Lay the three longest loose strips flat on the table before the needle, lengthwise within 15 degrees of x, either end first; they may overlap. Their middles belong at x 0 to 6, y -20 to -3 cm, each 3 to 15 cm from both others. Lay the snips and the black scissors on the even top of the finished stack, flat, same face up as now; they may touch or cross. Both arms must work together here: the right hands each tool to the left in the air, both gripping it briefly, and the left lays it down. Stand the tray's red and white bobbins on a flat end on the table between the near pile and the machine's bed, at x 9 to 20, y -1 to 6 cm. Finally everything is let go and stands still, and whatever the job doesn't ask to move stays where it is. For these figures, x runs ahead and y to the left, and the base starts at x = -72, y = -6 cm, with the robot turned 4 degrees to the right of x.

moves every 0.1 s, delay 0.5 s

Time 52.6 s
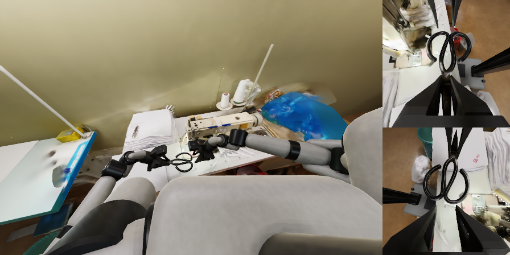C548 R504633312441579484471498596040e606566276 L469635308571569511514501401018e431587212

R529519502500487497500 L472496524501490499490
R526518500499487497500 L476497529501489500490
R525518500499487498500 L480500532501489499490
R523517501499487499500 L479501535501490500490
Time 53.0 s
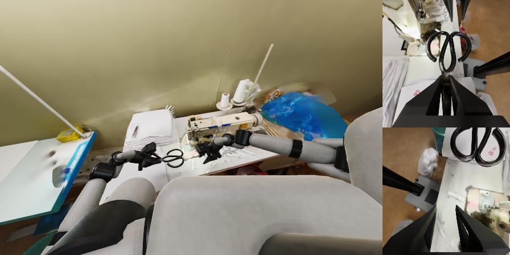C548 R515641313447580473452498588040e607564276 L455634311569569520528500404018e432589211

R514511499499492498500 L484499524501493501490
R508508496499496498500 L485498524501494501490e499504517
R506506495499495499500 L481501529501492500490e499504522
R509507496498494499500 L477501535501489500490
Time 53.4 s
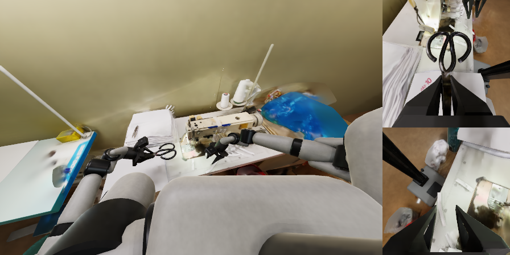C548 R526648316454582466439499579040e607565276 L446634320567569529540500408018e431590216

R508507497498496499500 L484497525501492501490
R503504496 L485497524501493501490
R500502494 L481501530501491501490
R501502495 L477502535501489501490
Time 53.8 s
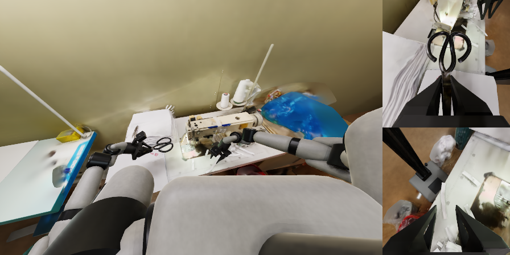C548 R532651317459583462431498572040e605566278 L439636331564568536550500413018e430591224

R501502495 L485497524501493500490
R500502496 L485496525501494500490
R500501497 L481500530501491500490
L477501535501489501490
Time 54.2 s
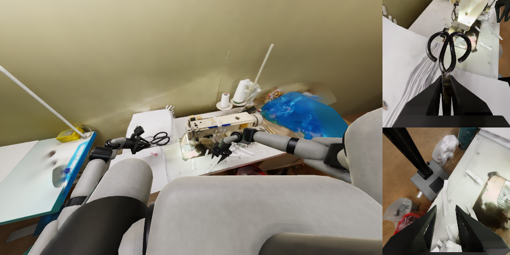C548 R533652318460583461429499570040e605567278 L434636339559568542558500418018e429591231

L485496525502493501490
L487497525502494501490
L483502530501492500490
L480502534501491500490
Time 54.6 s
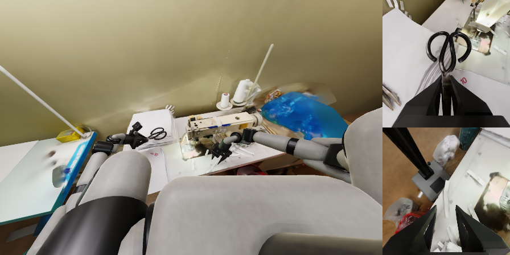C548 R534653317461583460428500570040e605567278 L427638349555568548566500425018e428591239

L487495525502495501490
L492496523502498501490
L493503522
L492506520501498500490
